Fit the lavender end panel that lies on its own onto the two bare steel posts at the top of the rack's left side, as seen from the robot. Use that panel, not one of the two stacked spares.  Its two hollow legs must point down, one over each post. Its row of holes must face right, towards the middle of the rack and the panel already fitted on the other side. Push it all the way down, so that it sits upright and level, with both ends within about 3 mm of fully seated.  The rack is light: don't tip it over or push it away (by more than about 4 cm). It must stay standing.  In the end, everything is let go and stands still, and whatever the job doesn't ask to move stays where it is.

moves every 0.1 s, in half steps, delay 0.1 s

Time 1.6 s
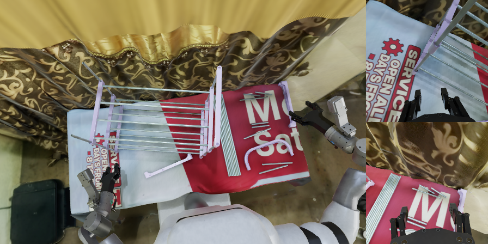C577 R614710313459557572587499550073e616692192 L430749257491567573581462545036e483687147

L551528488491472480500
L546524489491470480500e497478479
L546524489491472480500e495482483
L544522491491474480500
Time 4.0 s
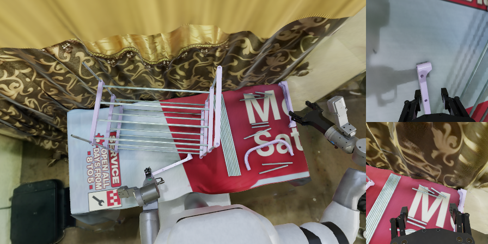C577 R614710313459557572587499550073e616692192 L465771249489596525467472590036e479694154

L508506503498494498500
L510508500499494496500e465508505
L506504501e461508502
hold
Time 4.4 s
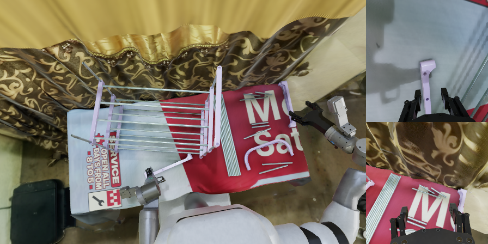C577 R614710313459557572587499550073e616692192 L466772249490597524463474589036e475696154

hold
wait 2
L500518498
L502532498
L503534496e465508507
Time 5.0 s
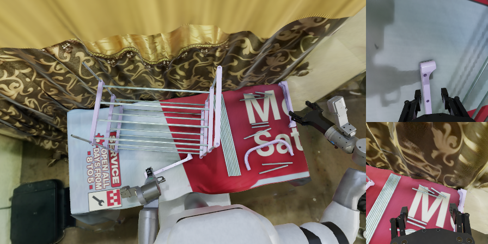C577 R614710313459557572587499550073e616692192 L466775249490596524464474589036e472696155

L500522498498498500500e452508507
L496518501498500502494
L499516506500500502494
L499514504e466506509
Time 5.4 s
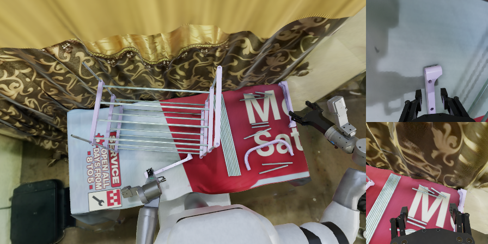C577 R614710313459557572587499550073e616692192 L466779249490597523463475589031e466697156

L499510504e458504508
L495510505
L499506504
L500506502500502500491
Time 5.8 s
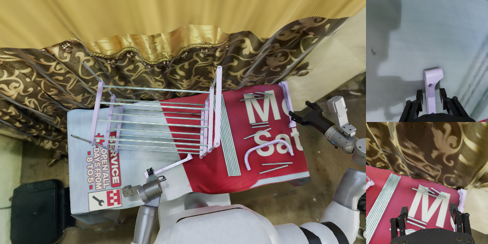C577 R614710313459557572587499550073e616692192 L466781249489597523463475589031e461698157

L501508504500502498491e477502506
L499508504502500500494e473502506
L495504503502500502477
L502502500500500500478
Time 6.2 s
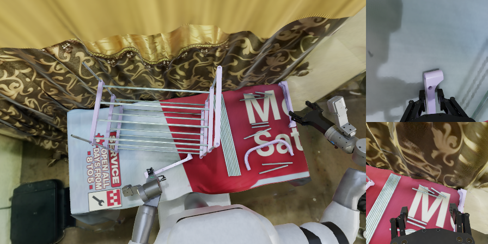C577 R614710313459557572587499550072e616692192 L466783250490597524463474589015e458698158

L500500502500500500486
L500500500500500500486
L500500500500500500486
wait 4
L470498495500514500490
L443496489500528500490
L445498489500520502490
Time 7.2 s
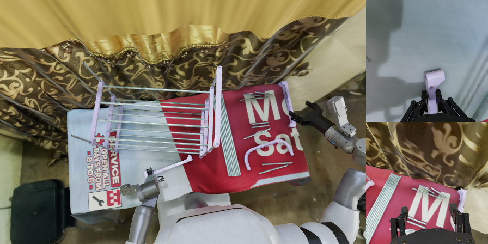C577 R614710313459557572587499550072e616692192 L461783249493597524472475593015e453697157

L447498490500520502490
L439498488502528500490
L447498492502518502490
L447500488500520502490
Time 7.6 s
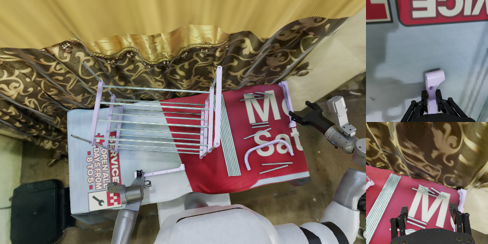C577 R614710313459557572587499550072e616692192 L451782247496597526486474596015e442692155

L439502486500530500490
L443502487499518504490
L447500488499518504490
L441500487500528500490
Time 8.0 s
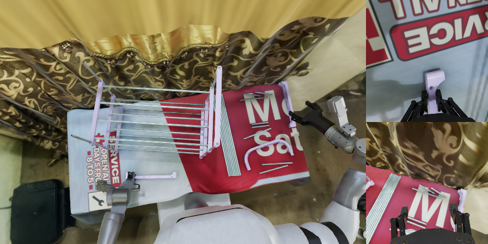C577 R614710313459557572587499550072e616692192 L440782245502596526506473596015e432687155

L445500489500520502490
L447500488498520502490
L440500484498528500490
L445500489500518502490e475480502
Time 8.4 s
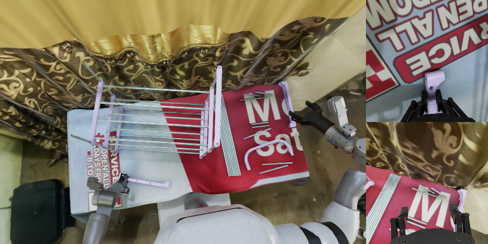C577 R614710313459557572587499550072e616692192 L430782243506597525521474594015e425682155

L447502488500520502490e477482504
L441504487500528500490
L447502488500518502490
L479502495500506502522
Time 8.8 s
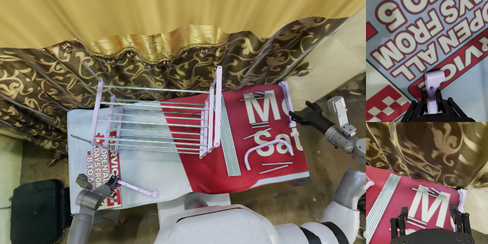C577 R614710313459557572587499550072e616692192 L420783241509597525535474590016e419678157

L498502498500502500522
L500500498500500500518
L497504491498498502505
L495506491
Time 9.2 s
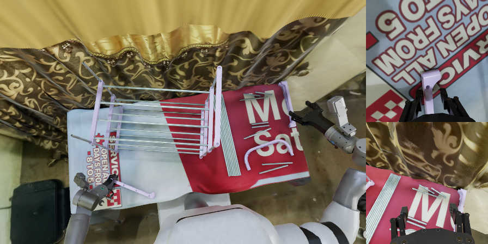C577 R614710313459557572587499550072e616692192 L420782242510596526536473589034e418677157

L496506489
L496506489
L502500486498498514500
L509494483498496528500
L527494486500496528500
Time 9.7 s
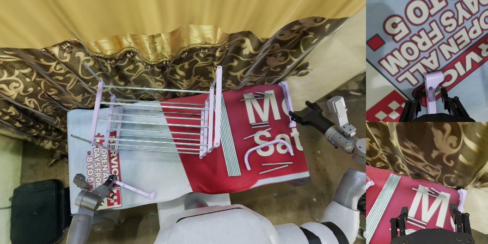C577 R614710313459557572587499550072e616692192 L419782240498597524537478590035e420678156

L532496493502498529500
L530500491500498528500
L532500491500496528500
L529500496502496529500
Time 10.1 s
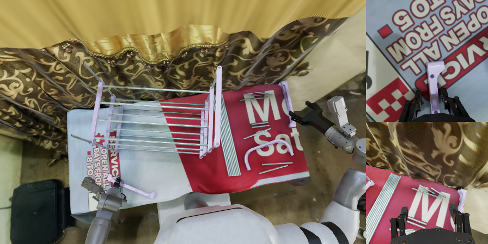C577 R614710313459557572587499550072e616692192 L422781238474593524539488591035e426681153

L533500495502496527500
L529500494502496527500
L527502496501498522500
L521502497499498516500
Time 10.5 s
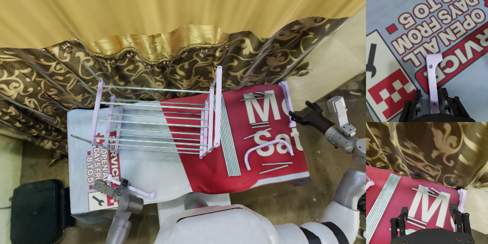C577 R614710313459557572587499550072e616692192 L426781237454586524539495592035e433687154

L514504498500498512490e541520496
L511506498500498510490e545520495
L511508494500496510493
L509508493500498512500
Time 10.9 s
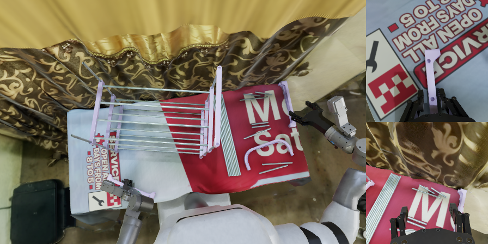C577 R614710313459557572587499550072e616692192 L428781236446581524538498593026e440691154

L513508496500498512500
L508506499499498506474e533510497
L506504501500500500474e523504494
L498500498500500500486
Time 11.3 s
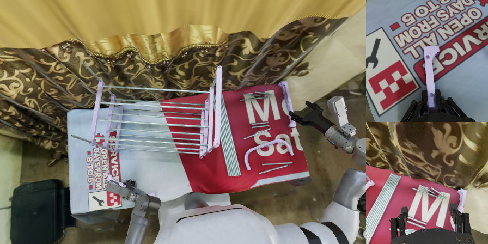C577 R614710313459557572587499550072e616692192 L430782236442578524537500593013e445692154

L498500498500500500488
L500500498500500500488
L500500498500500500488
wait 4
L482456497509506509490
L464412494517514519490
L461396492521516523490e492436436
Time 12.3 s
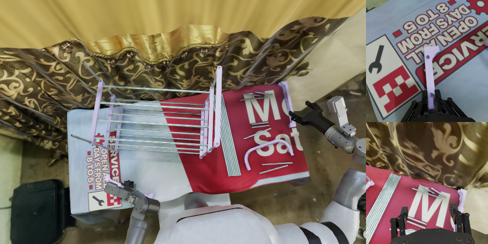C577 R614710313459557572587499550072e616692192 L426773236438572531542497591013e444688149

L463396492519516523490e508436438
L463398488516510525490
L462394494516510529490
L468398499515510531490
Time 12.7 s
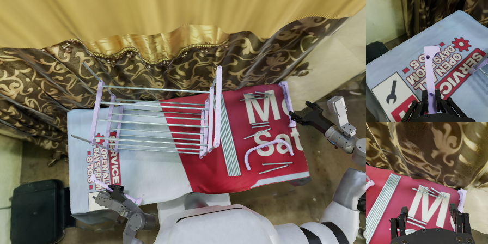C577 R614710313459557572587499550072e616692192 L418751235429553547552494585013e443676139

L467398501513508532490e530460464
L469404501511504532490e552472466
L470408497511500534490
L473410504511500536490
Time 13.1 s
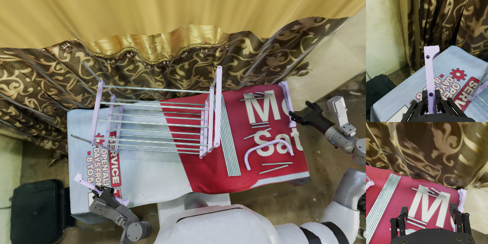C577 R614710313459557572587499550072e616692192 L411727237420525555557501582013e450670133

L475414506509498534490e551500488
L476416508507496533490e568508491
L475420504505492535490
L478422509505492535490
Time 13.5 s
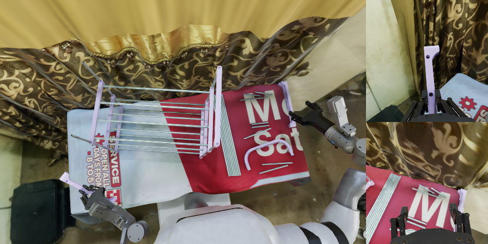C577 R614710313459557572587499550072e616692192 L406709238415501553553513584013e458672133

L480422513507492535490e548530514
L482424513505490535490e556534517
L480428509503486535490
L480424513503486535490
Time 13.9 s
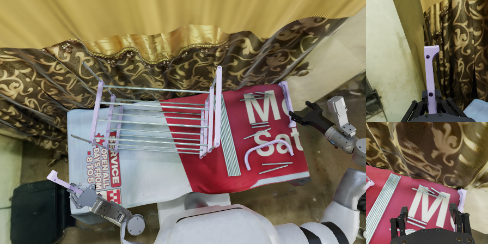C577 R614710313459557572587499550072e616692192 L403695240415480548544522587013e464677136

L481422517501488535490
L483420520501486535490
L482418522501486535490e512544538
L484414526499486534490e510546542
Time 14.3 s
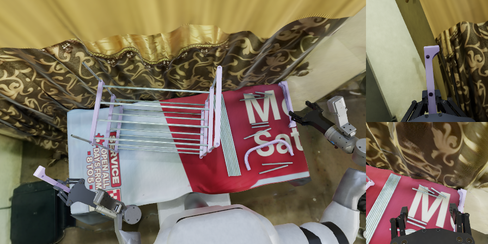C577 R614710313459557572587499550072e616692192 L400678245419458541528533590013e464685142

L484414526497482534490
L486406534495482532490
L488400541493484531490
L491396547491484531490
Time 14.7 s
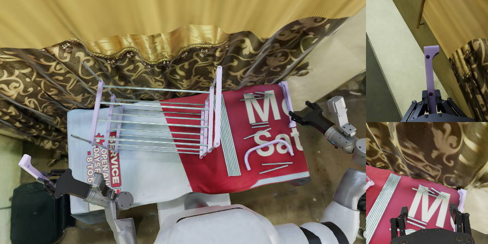C577 R614710313459557572587499550072e616692192 L397660251426442534508543590013e462694152

L494396552488484526490
L499398559486484522490
L503400561484484522490
L509408570483486518490
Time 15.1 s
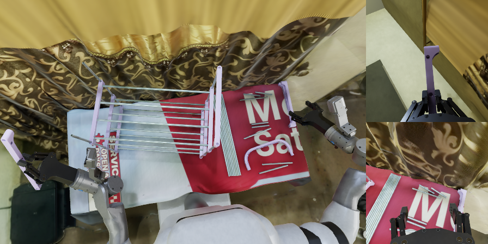C577 R614710313459557572587499550072e616692192 L396639266433434534486556582013e450701168

L514412575480486513490
L521420582476488508490
L527424585475490506490
L528444577475494504490
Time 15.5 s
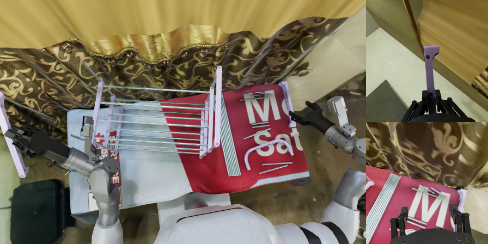C577 R614710313459557572587499550072e616692192 L399626281433438540477569568013e437702184

L530460569477496503490e446480589
L527472559480496501490e471486579
L525486559479496495490
L530494564475496494490
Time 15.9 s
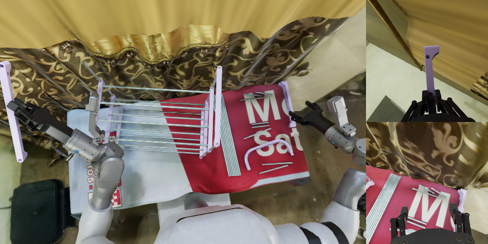C577 R614710313459557572587499550072e616692192 L404622294430447548475581553013e429699200

L527492549480498497490e533512560
L527506547479500493490e579536549
L526528551472498485490
L521518536481500489490
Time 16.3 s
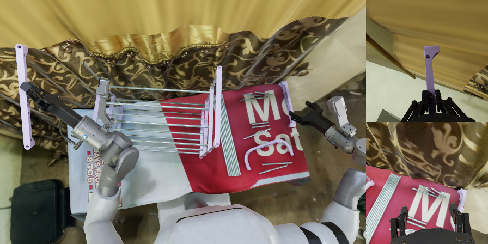C577 R614710313459557572587499550072e616692192 L410624305427461556478591536013e436701211

L523524532483502491490e563516526
L529540537476502488490e573516526
L520538529480502487490
L521536522483502489490
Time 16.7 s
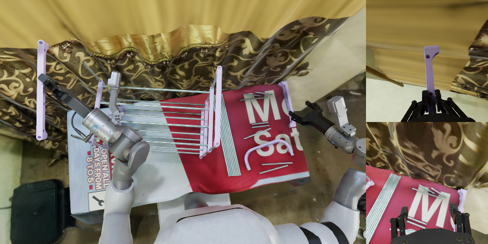C577 R614710313459557572587499550072e616692192 L414631311425475561486597522013e447704217

L523546520480502489490
L525546522480504489490
L518536515485504492490
L515530508489502494490
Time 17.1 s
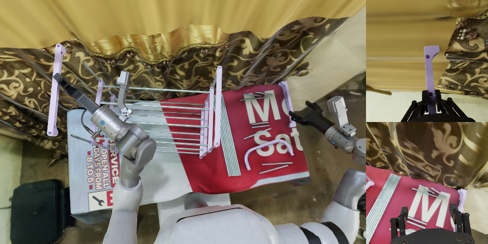C577 R614710313459557572587499550072e616692192 L418640315425490565494599509013e453705219

L511528506491502494490
L511524506493502495490
L508520503495502495490
L508514503494502497490
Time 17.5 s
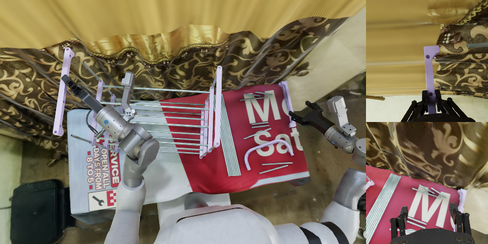C577 R614710313459557572587499550072e616692192 L420645316425496566498600503013e455705218

L506512503
L504508503498502498490
L504508503496502497490
L504508501e514502500
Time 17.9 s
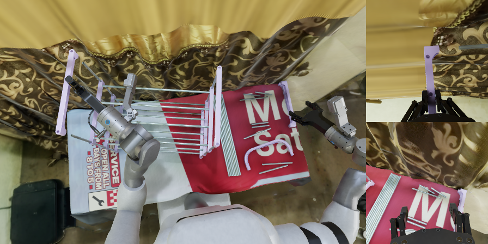C577 R614710313459557572587499550072e616692192 L421648316426500567500600500013e456705218

L504506501498500498490e516502499
L502506500
hold
hold
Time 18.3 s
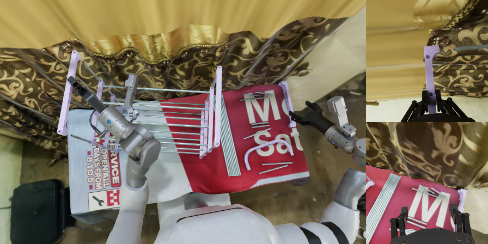C577 R614710313459557572587499550072e616692192 L421649316426501568501600499013e458706217

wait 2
L502512500
L502524498
L504520499
L504516499
L504516499
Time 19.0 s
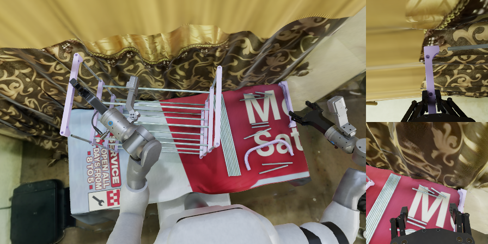C577 R614710313459557572587499550072e616692192 L422652316426501567501600500013e458706215

L504520501500500502490
L502512500
L502512500
L502510500
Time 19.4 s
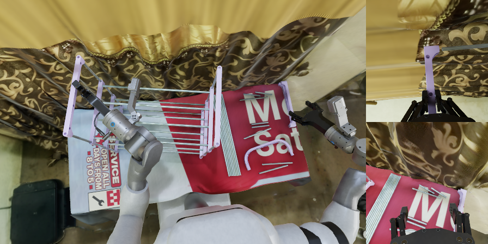C577 R614710313459557572587499550072e616692192 L422655316426500567500600500013e458707213

L502510500
L502510500
L502512500
L502512502
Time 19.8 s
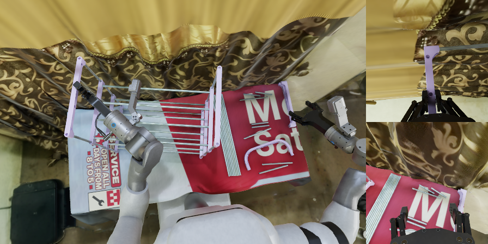C577 R614710313459557572587499550072e616692192 L422657316426500567500600500013e457707212

L500506502e488500498
hold
hold
hold
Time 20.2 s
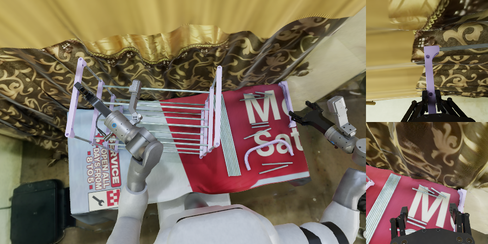C577 R614710313459557572587499550072e616692192 L422658316426500567500600499013e456707211

hold
L502504500
L502508500
L500512500
L500514500
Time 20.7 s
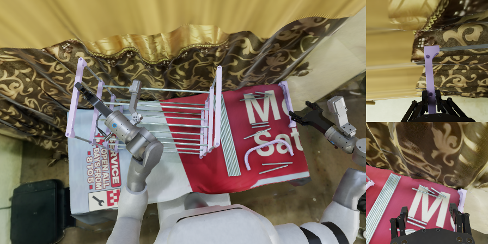C577 R614710313459557572587499550072e616692192 L422659316426500567500600500013e456707211

L500512500
L502512500
L500508500
L500506500
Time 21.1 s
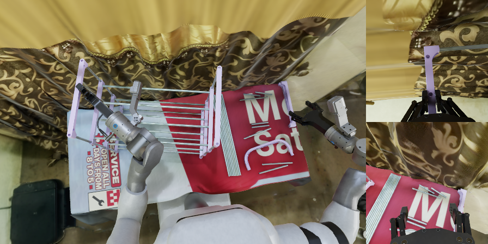C577 R614710313459557572587499550072e616692192 L422660316426500567500600500013e455707210

L500506500
L500506500
L500506500
L500506500
L500504500
L500504500
L500504500
L502504500
L502504500
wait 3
L500504500500500500524
L500504500500500500524
L500500500500500500519
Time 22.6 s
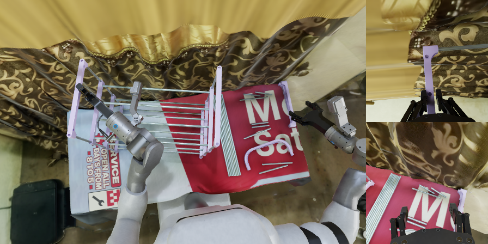C577 R614710313459557572587499550072e616692192 L422663316426501567500600499033e455707209

L500488500
L500488500
L500492500
L500496500
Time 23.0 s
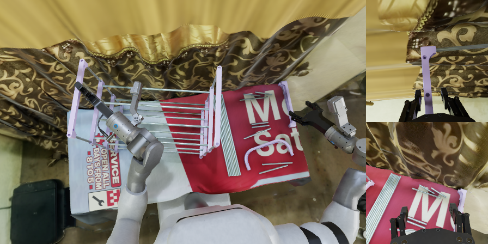C577 R614710313459557572587499550072e616692192 L422662316426500567500600499036e456707209

L518494499
L533492497
L535496499
L520498501
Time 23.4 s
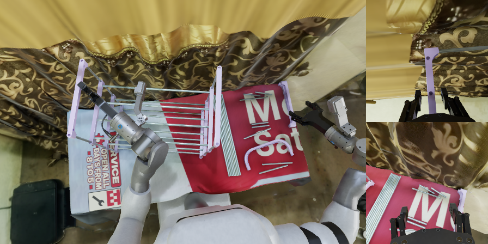C577 R614710313459557572587499550072e616692192 L427660315426499567499600500036e459708210

L516498501
L516498501
L516500501
L514500500
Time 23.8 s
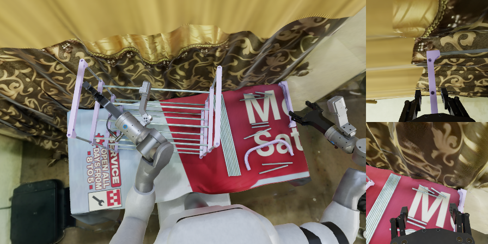C577 R614710313459557572587499550072e616692192 L430659315426499567499600500036e461708211

L512502500
L512502502
L510502502
L510500502
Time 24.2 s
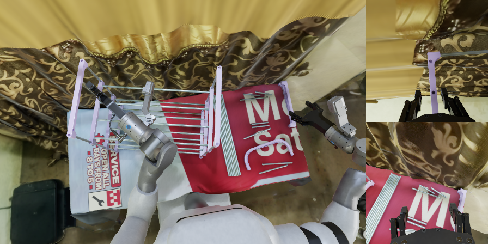C577 R614710313459557572587499550072e616692192 L432659315426500567500600500036e463708211

L508500501
L504502501
hold
hold
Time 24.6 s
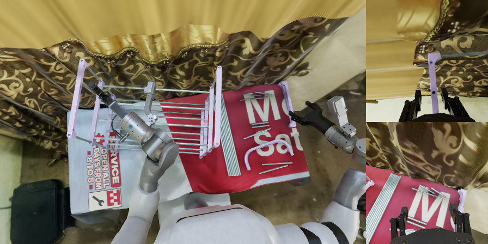C577 R614710313459557572587499550072e616692192 L433659315426500567500600500036e464708211

hold
hold
hold
hold
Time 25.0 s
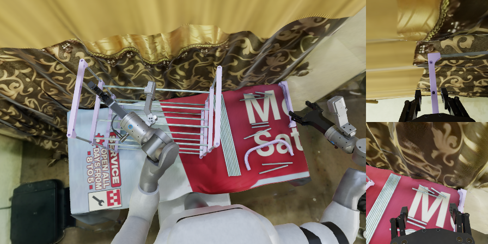C577 R614710313459557572587499550072e616692192 L433659315426500567500600500036e464708211

hold
hold
hold
hold
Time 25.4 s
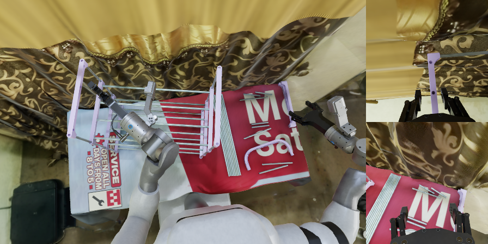C577 R614710313459557572587499550072e616692192 L433659315426500567500600500036e464708211

hold
hold
hold
hold
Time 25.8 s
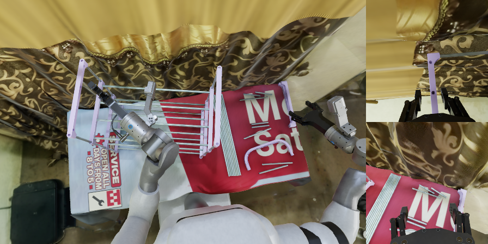C577 R614710313459557572587499550072e616692192 L433659315426500567500600500036e464708211

done
